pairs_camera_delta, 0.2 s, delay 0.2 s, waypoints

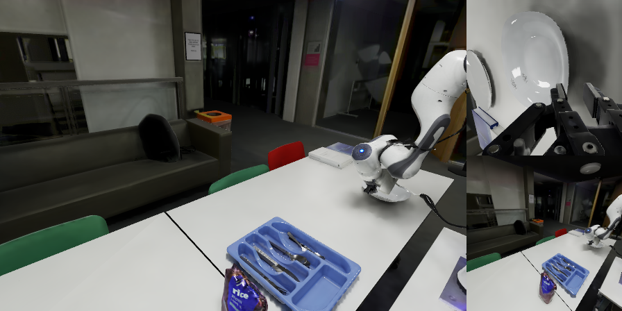R 670 151 1121, 57 48 67, -57 82 -11, 27. Camera 654, 3 -92 -38

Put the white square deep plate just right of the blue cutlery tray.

position x=-1 y=+7 z=+19 rotation rx=+2.4 ry=+1.6 rz=-2.1 grip=-1
